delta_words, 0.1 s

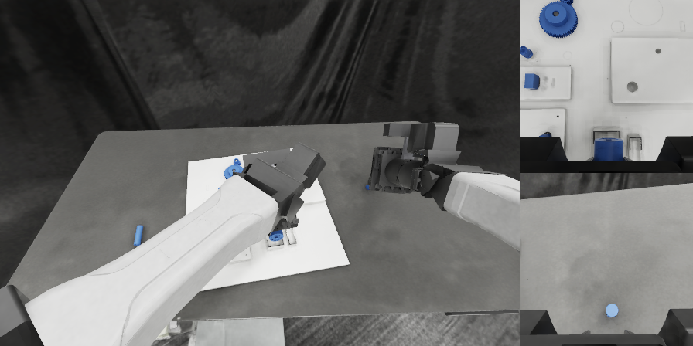R 297 476 325, 8 70 71, 99 0 -11, 37. L 22 473 212, -4 88 47, 99 -3 15, 29. Camera 544, -2 79 61, 100 2 0

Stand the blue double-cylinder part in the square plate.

R right 0 tipaway 0 close 1 L down 5 tipaway 0 close 29
